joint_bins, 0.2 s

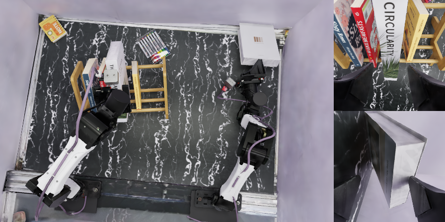R joints -15 141 70 67 -25 -92, 595 -420 65, 98 17 -5, 5 2 100, 83. L joints -34 100 111 -67 -27 -33, 365 128 272, 67 10 -74, 13 -99 -1, 61. Camera 212 -69 1231, 13 1 -99, 8 -100 0

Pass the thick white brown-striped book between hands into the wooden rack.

130 125 129 125 129 129 230 128 128 128 128 128 128 167
